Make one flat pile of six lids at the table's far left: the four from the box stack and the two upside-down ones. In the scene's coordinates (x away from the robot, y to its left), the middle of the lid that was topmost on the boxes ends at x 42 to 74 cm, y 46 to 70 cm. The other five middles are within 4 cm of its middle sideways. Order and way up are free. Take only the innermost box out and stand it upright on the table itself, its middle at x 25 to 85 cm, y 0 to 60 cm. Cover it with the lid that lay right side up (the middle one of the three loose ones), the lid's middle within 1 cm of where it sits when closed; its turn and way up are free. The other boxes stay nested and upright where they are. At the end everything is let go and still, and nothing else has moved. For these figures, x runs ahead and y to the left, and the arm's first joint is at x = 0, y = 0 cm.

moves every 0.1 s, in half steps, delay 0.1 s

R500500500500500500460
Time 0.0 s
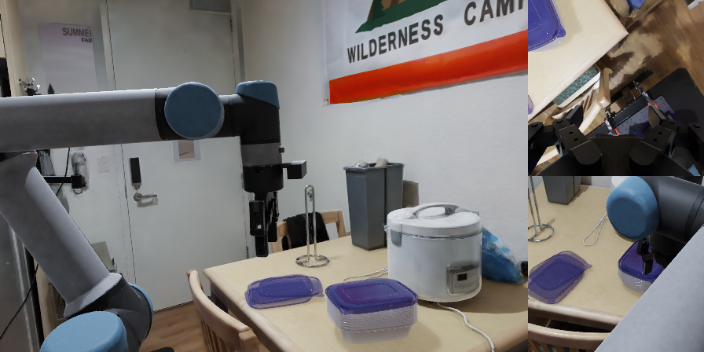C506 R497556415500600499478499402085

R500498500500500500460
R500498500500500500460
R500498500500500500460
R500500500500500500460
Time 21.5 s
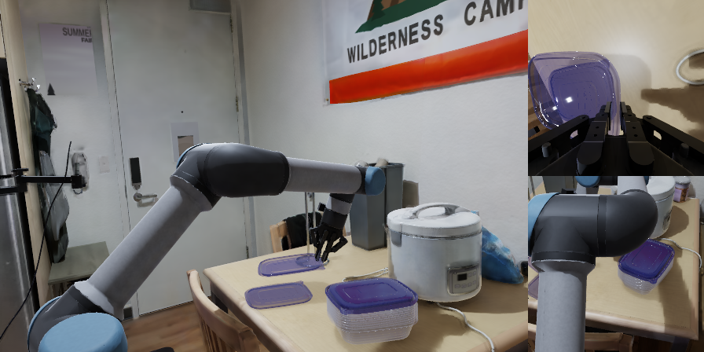C506 R539602530464593500593536499011

hold
R488506518
R455516566499504498490
R402530631501508497490
R349542685501510497490
R303552710500510500490
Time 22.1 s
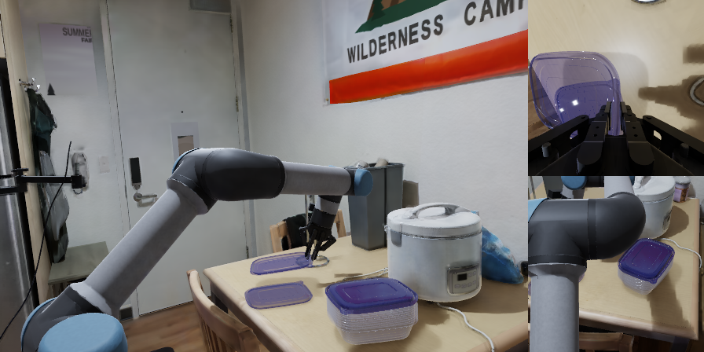C506 R528605544465594501594535497011

R276554706500510500490
R348540629501508502490
R355534604501506502490
R367532585499506503490
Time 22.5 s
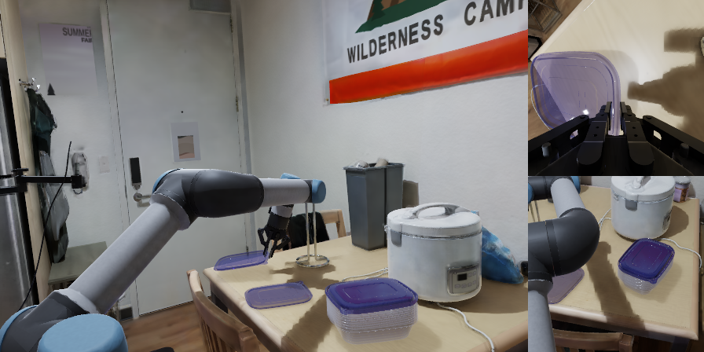C506 R495612575465594504593535492011

R362532585
R433520537
R482510509
R497508499
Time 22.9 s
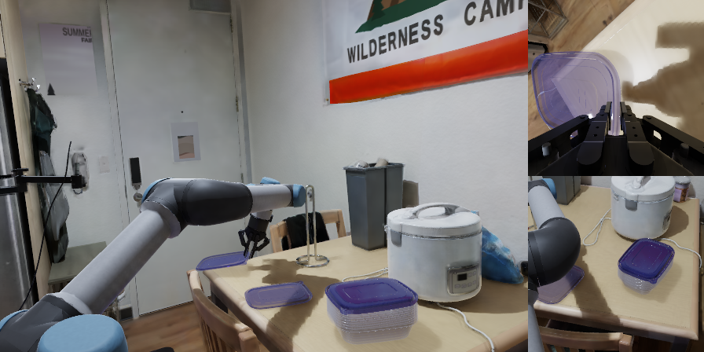C506 R477616586465593505593536489011

R500506500
R500506500
hold
hold
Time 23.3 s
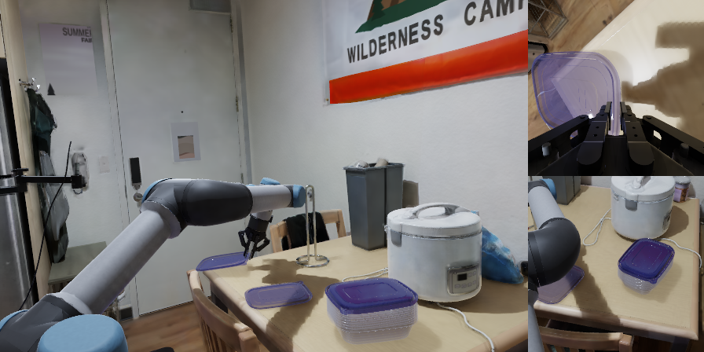C506 R477616586465593505593536489011

hold
R500520500
R499552498503502501490
R499566498
R501544497
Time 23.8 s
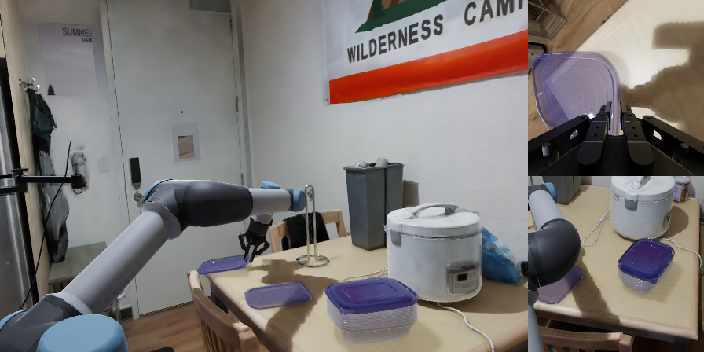C506 R477621586464593505593536489011

R504510499
hold
hold
hold
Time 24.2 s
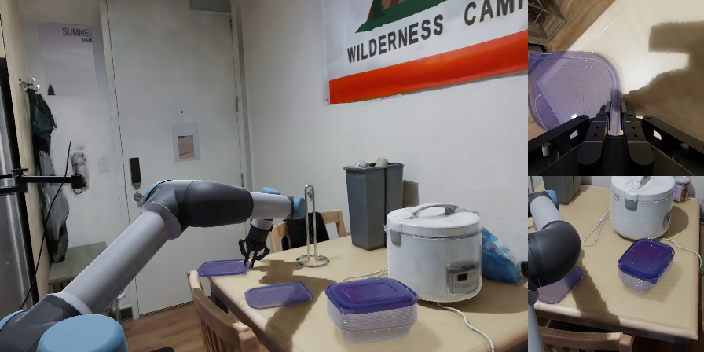C506 R477625586464593506593536489011

hold
R499498498500500500514
R496498501500500500509
R496496501500500500509
R497494502
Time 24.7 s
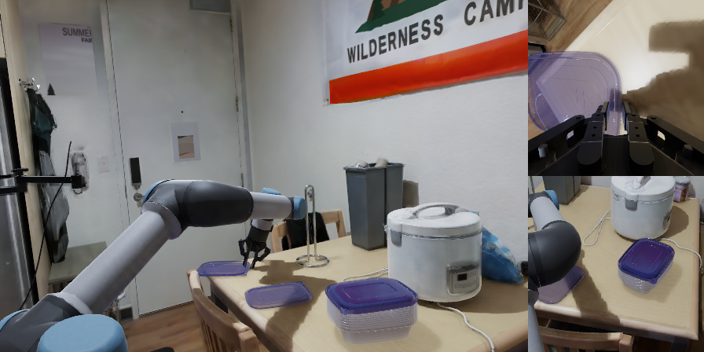C506 R477625586464593506593536489019

R501484502
R506474501
R507470500
R504468499
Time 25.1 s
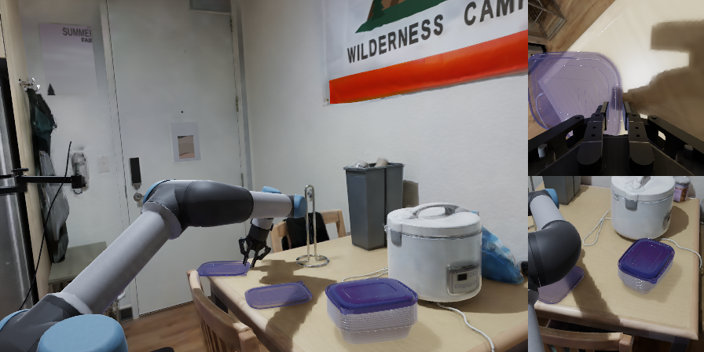C506 R477623586464593505592536489020

R503462501
R502456503
R502466503
R502478503
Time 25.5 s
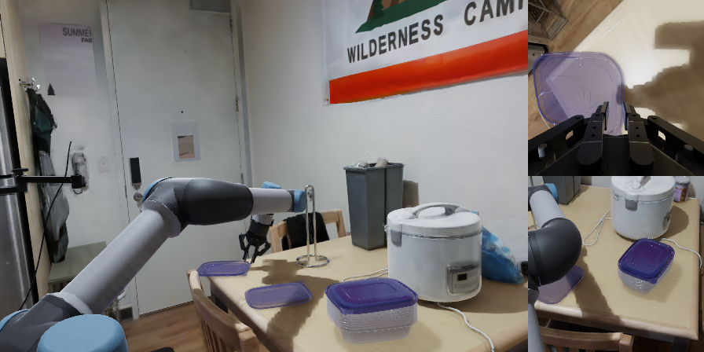C506 R477619586464593505592537489020

R501486502
R502488503
R501488502
R502488503
R501494502
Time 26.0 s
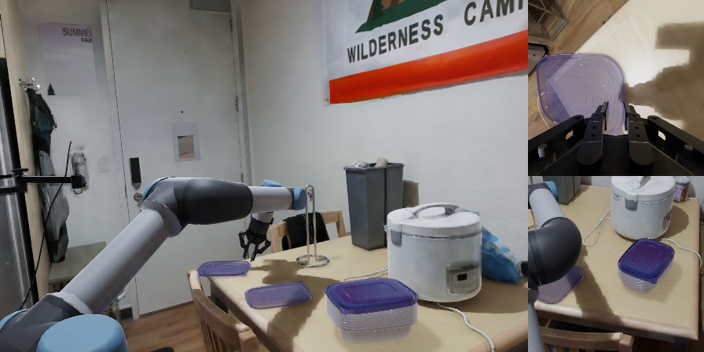C506 R477617586464593506592536489020

hold
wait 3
R503500498
R514498493502498496500
R532496486505498492500
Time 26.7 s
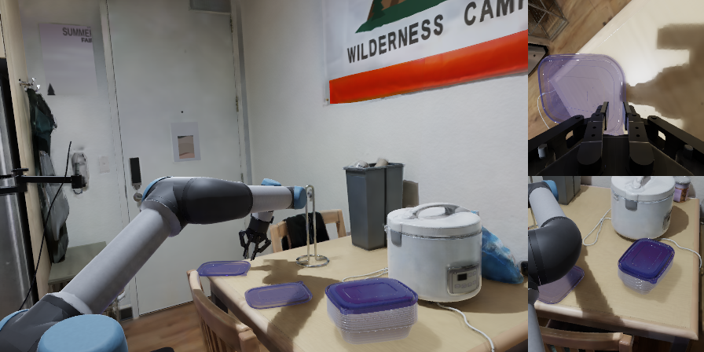C506 R478617586464593506593536489020

R550492477508496487500
R566486466511494483500
R579482456513492480500
R590478444515492476500
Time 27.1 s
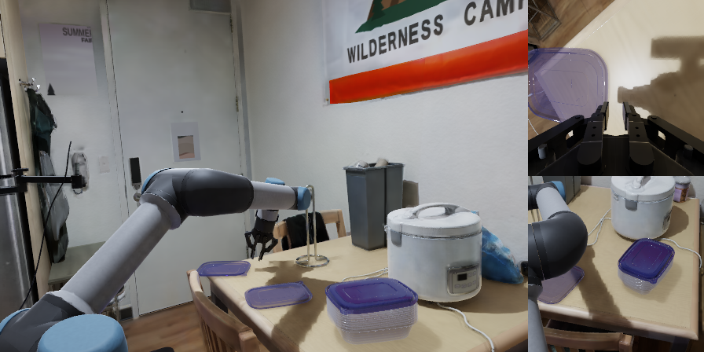C506 R487616581472595510595529494020

R597474432516492473500
R601472417514492470500
R601468403511492466500
R599468388512492463500
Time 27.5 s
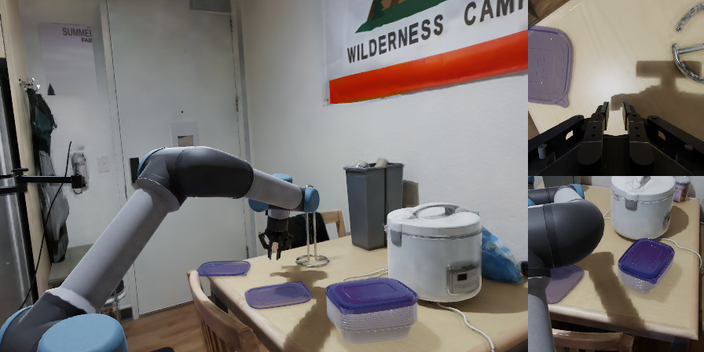C506 R504612569488598517599513500020

R594464374510492460500
R587462362509492458500
R576460350506492458500
R563460341504494459500
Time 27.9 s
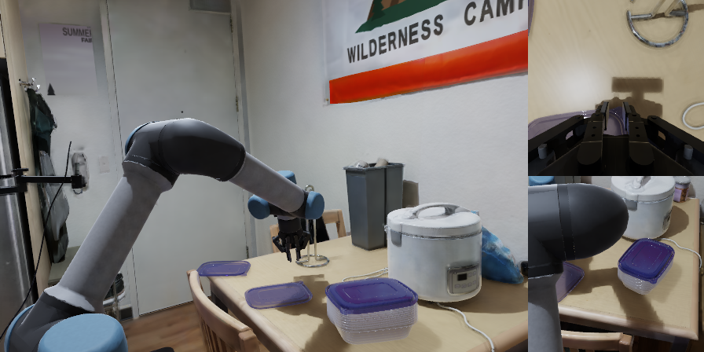C506 R521607546511597523599488506020

R551460333501496458500
R536460328499498458500
R522460325497498459500
R510462329494500461500
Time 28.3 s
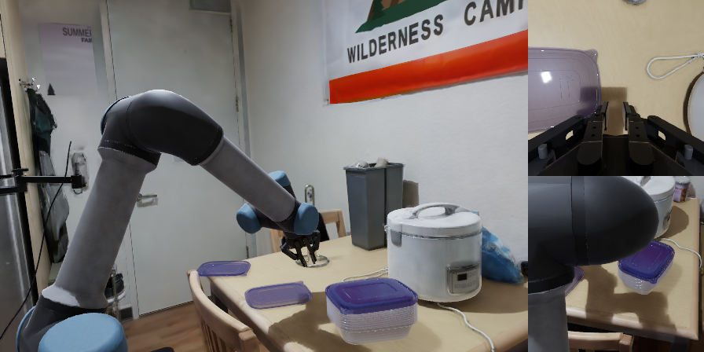C506 R529600516535591524592463508020

R497466332493502464500
R487468338491504465500
R477470348491504468500
R472474363491504472500
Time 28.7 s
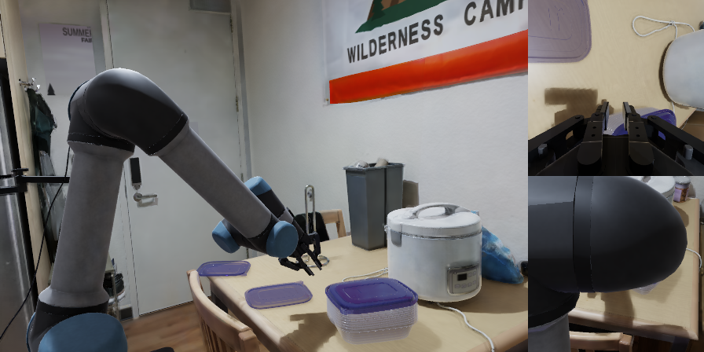C506 R528595486554582519582443510020

R468478378492504477500
R468482397492504481500
R471484416492504484500
R477488439494502487500
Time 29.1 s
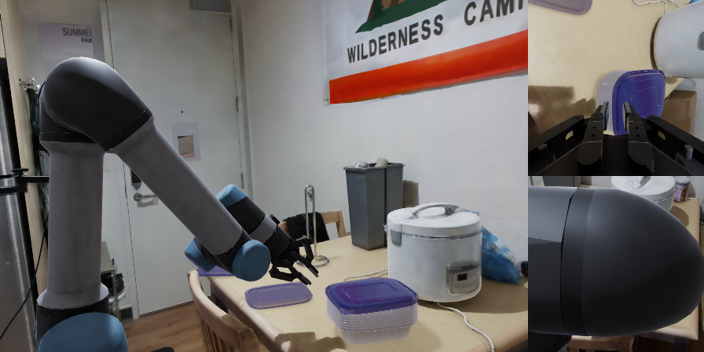C506 R523591464566574513573433511020

R486494464497502492500
R495498484
R499498496
hold
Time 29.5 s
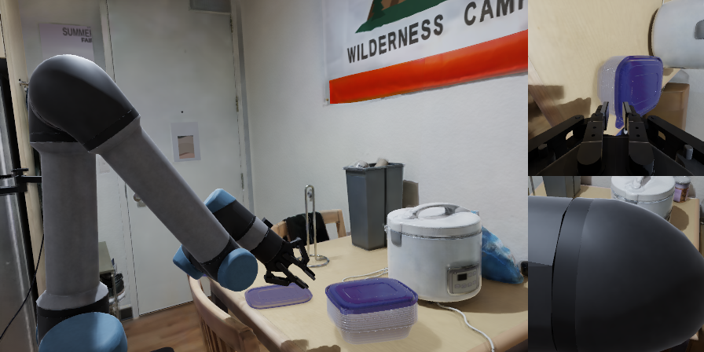C506 R520590458569571511570430512020

hold
hold
hold
R517516503
R553550511
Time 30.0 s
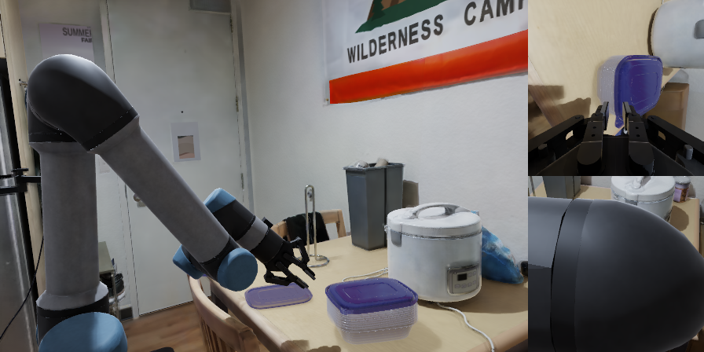C506 R521590458569571511570430512020

R586586515
R580584512
R545550506
R511514502
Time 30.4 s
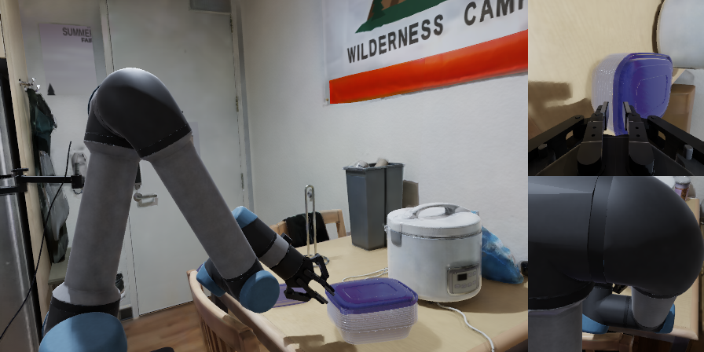C506 R533602460569571511570430511020

hold
hold
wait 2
R501502502500500500480
R501502502500500500480
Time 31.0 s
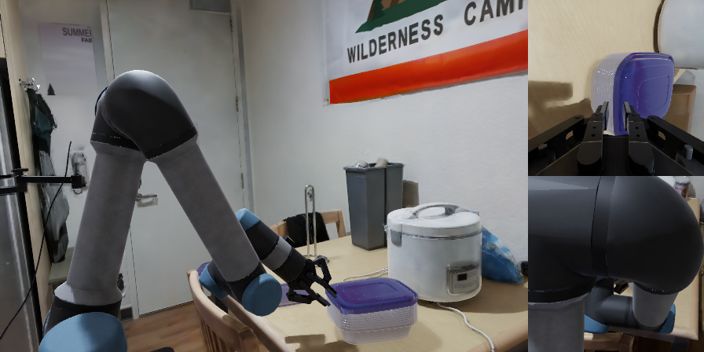C506 R533603460570571511570430511019

R501502502500500500481
R498502501500500500495
R498502501500500500494
R498500501500500500495
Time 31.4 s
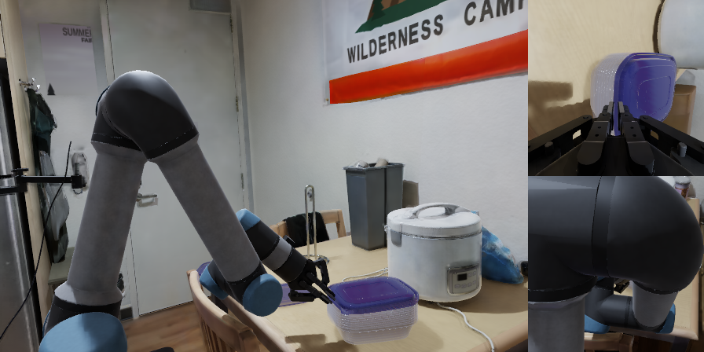C506 R533603460570571511570430511005

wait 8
R503482501
R503438501
R503398501
R499398498
R500442500
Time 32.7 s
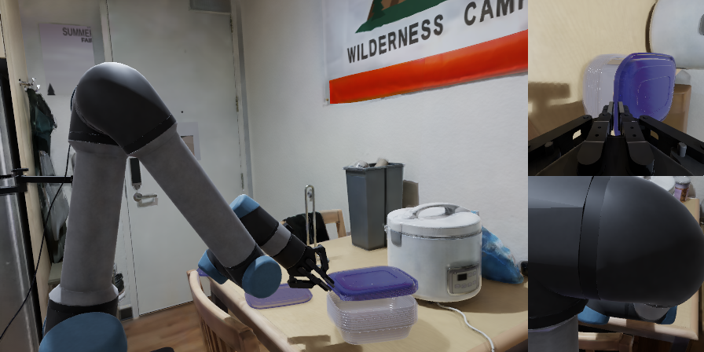C506 R533592460569571511570430512005

R502480499
R503496501
R503496501
R503496501
R503496501
R502496499
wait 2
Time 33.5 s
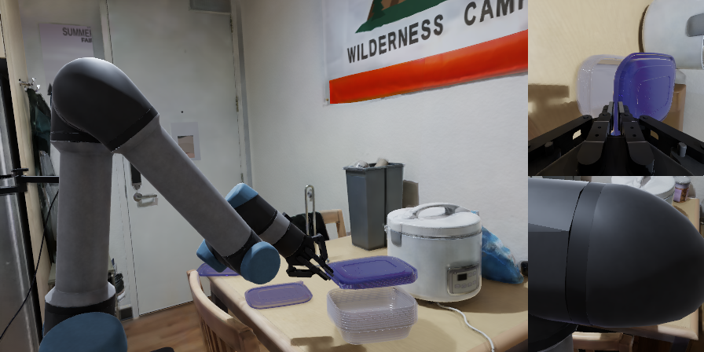C506 R533588460569571511570430512005

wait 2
R494502516501500502495
R473510558503498508495
R440520616503498515495
R399530667501498521495
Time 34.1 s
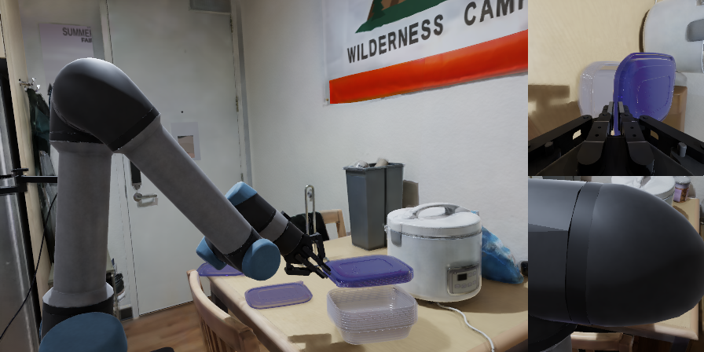C506 R531588466568573512572431511005

R360534695499498520495
R325532701496498519495
R304528686493496514495
R303522655492498510495
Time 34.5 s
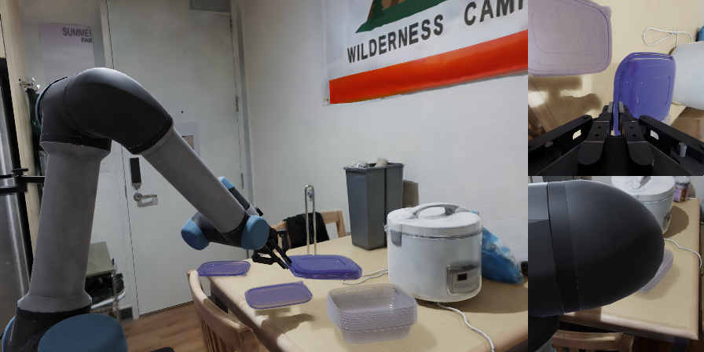C506 R506593499558580513579440512005

R329518615493498504495
R385510568
R445508529
R484506505
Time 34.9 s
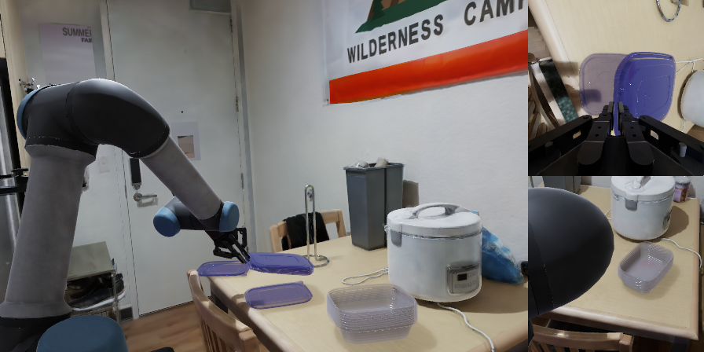C506 R479595518556582511581443515005

R497506499
R497504499
R497504499
R497504499
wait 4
R501528502
R501586504
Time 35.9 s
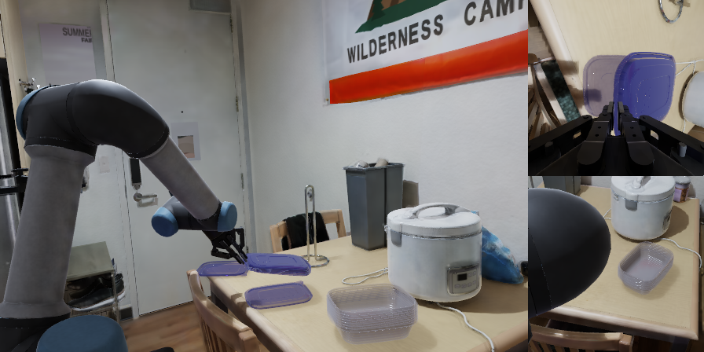C506 R478596519556582510581443515005

R498636501501500497495
R498628497
R498570494
R501520497
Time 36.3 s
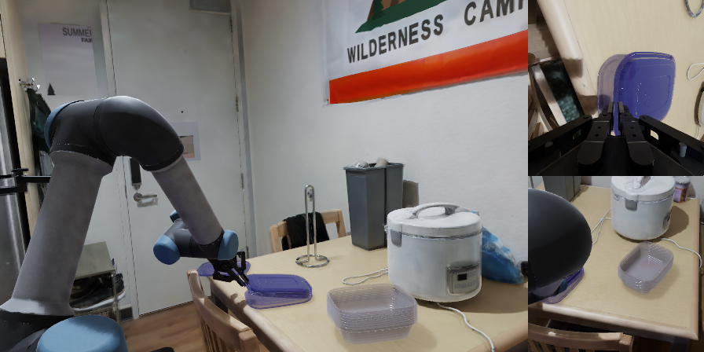C506 R477615519557582511580442515005

hold
hold
hold
R499512498
R497524499
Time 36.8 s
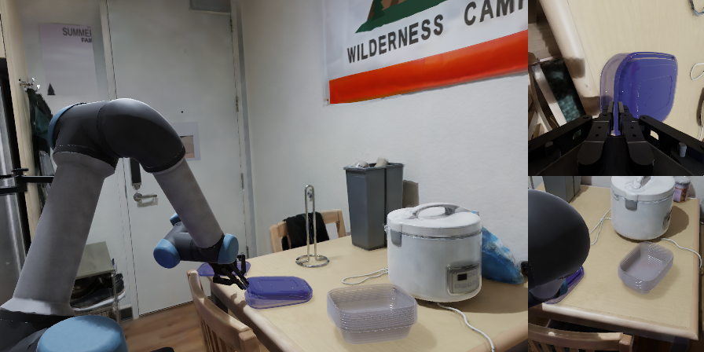C506 R477617519557582511580442515005

R497524499
R497526499
R497528499
R497526499
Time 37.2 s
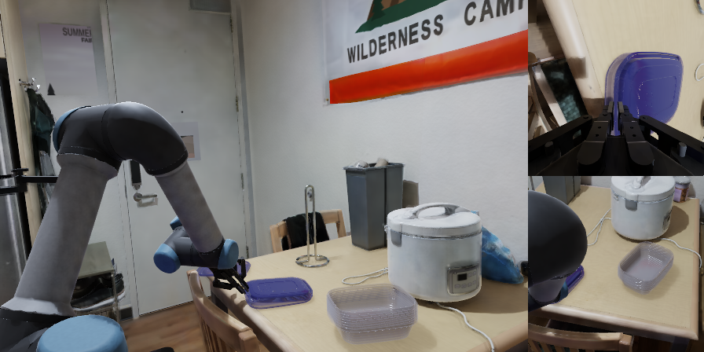C506 R477621519557582511580442515005

R497514499
R497504499
R500502500500502500514
R503498501500502500513
